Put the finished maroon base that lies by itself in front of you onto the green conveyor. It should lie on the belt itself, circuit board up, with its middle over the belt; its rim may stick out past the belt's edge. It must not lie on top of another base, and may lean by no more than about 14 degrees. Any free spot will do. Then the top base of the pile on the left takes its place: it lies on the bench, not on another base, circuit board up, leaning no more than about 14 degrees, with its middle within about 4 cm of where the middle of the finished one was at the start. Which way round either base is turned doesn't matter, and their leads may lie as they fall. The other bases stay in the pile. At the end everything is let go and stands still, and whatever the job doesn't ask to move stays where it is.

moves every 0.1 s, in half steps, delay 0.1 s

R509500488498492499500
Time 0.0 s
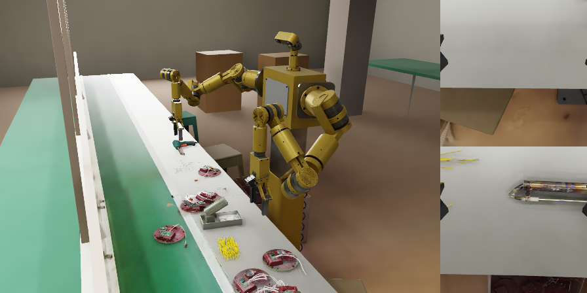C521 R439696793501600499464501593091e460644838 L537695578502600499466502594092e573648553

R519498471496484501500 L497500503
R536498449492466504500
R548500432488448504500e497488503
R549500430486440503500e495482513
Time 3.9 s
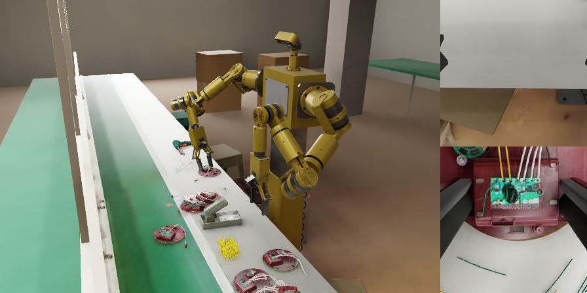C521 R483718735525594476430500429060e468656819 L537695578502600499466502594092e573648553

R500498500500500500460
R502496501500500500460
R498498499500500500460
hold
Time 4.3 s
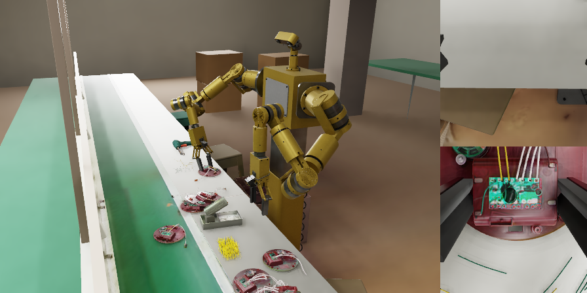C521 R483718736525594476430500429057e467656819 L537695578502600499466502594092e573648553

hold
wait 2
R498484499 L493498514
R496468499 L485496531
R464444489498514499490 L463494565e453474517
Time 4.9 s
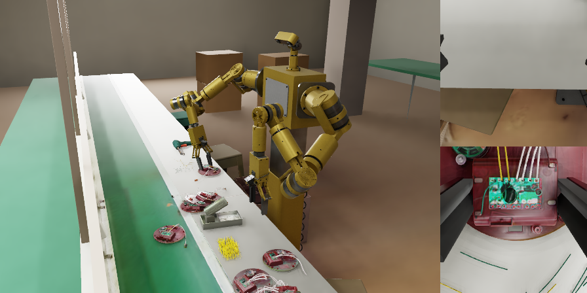C521 R482716736525594476430501429057e467655818 L536695580502600499466502594092e571648555

R433426480498526499490 L447492594e432462530
R400442470499542502490 L437490603493496508500
R378460462499558502490 L429490619490490516500
R379480465499564502490 L428494627483480528500e408476594
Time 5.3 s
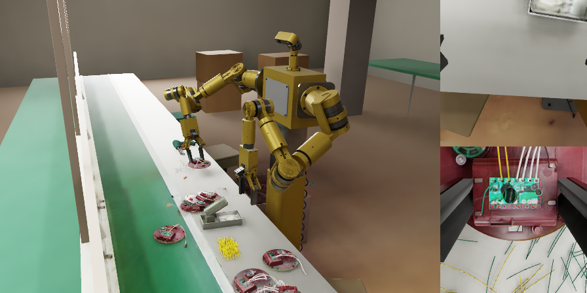C521 R467704731519594470414501448057e463648816 L526694598499600496461503592092e557643564

R388490468499564502490 L432498624476470536500e410470612
R394498470500564500490 L438502614470468540500
R395502468498564499490 L438502618470468542500
R389508466498564499490 L440508623470468542500
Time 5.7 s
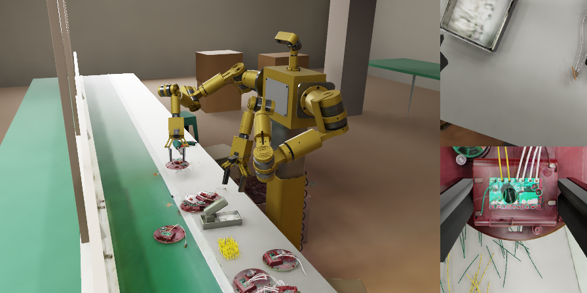C521 R442703724501594465400500497058e462646812 L511694622476594475436504577092e540639590

R387514465500562500490 L441512621470468542500e470472693
R391522465500552500490 L444518618474472535500e490466681
R398526465500542500490 L441516609476476532500
R432526475499524497490 L462514580484484520500
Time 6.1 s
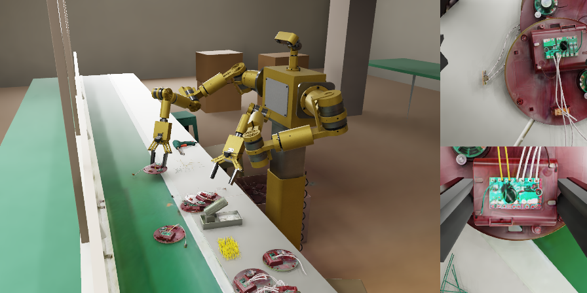C521 R416707718485594468408499540057e463643803 L498698645461576448418497558092e534636626

R468522482498508499490 L481512553492492510500
R486512493 L490506522
R499504497 L499500508
hold
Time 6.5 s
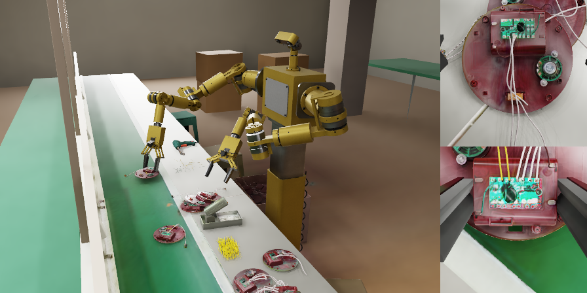C521 R409711715483593468412500547057e463641798 L493700654459570442415494552092e538634643

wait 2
R500506500 L493514491
R500510500 L485530482503500499500
R502518501 L476546466
R502524501 L468556454502500501500
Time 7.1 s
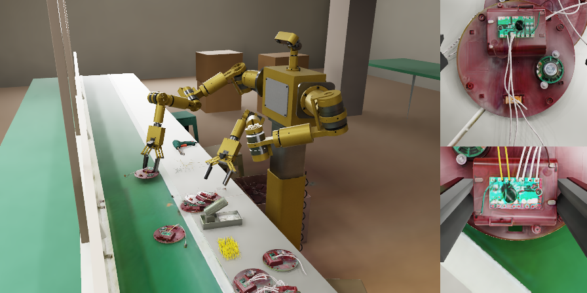C521 R409711715483593468412500547057e463641798 L491704652459571443415493553092e537636640

R502522501 L478542462
R502518501 L487528472
R502514501 L494514487500500500460
R502512501 L498506493500500500460
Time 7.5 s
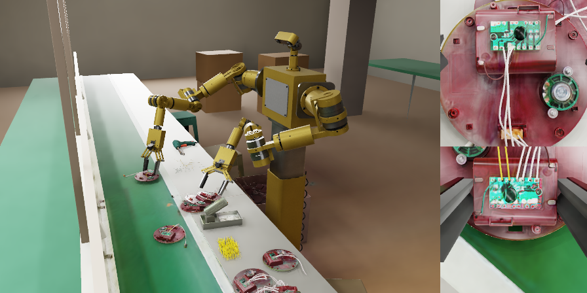C521 R409715715483593468412500547057e464643798 L487711646458571444415493553087e537639634

R502506501 L501502496500500500460e504512499
R499502502 L501500498500500500460e504510501
R500502500 L502504501501500498460
L500500500500500500460
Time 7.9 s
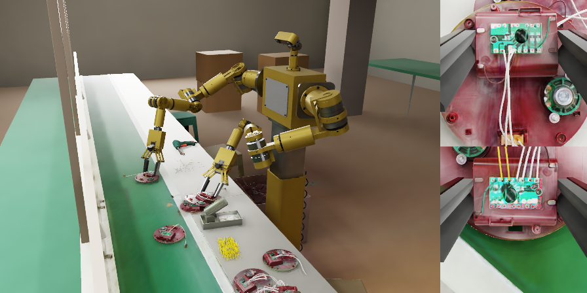C521 R409716715483593468412500547057e464644798 L486712646458571444416492553057e537640633

L500500500500500500460
hold
R499500502503498499534 L501484503
R500498500501498498534 L504470508
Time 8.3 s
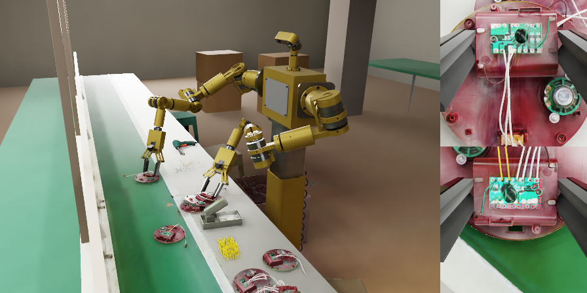C521 R409717715483593469412500547059e464644798 L487711645458571444416493553057e537640634

R503484503500500500530 L501450539501510498490
R503476510500500500512 L500434570499522496490
R511452521 L495446602500542494490
R518428532 L492464621501558492490
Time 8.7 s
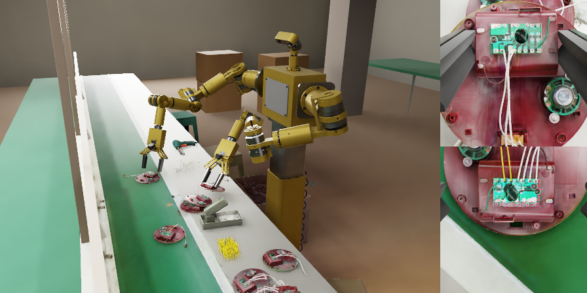C521 R411713717484594469411500546089e463643799 L487702655454572448422496563057e536635637

R522420540 L492482616500562489490
R527422544 L492492604500562489490
R519444535 L491496595500562489490
R509466522 L491500590500560489490
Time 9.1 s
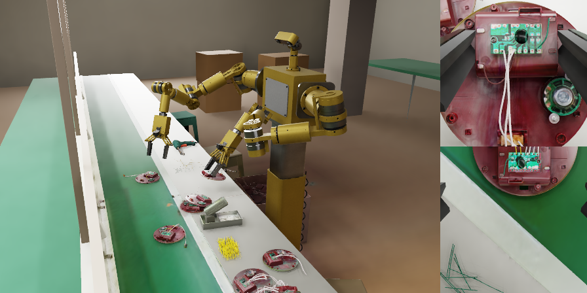C521 R417698724484594469411500546089e461641806 L486699680443578474460502592057e535629638

R504484512 L489504588500560489490
R499496504 L490506586500560489490
L490508586500560489490
L489510588500558489490
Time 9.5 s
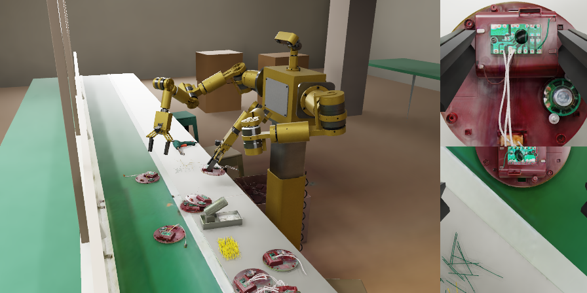C521 R418695726484593469411500546089e460640808 L485701700444583501508504600057e532625633

L487516593500558489490
L487520602500558489490
L487526600499550491490
L488532602501542492490
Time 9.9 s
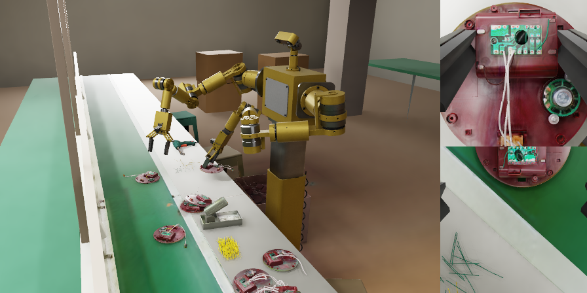C521 R418695726484594469411500546089e460640808 L483706721457587523552503585057e531622632

L494528570502522494490
L498522540501506498490
L503514520
L502504507
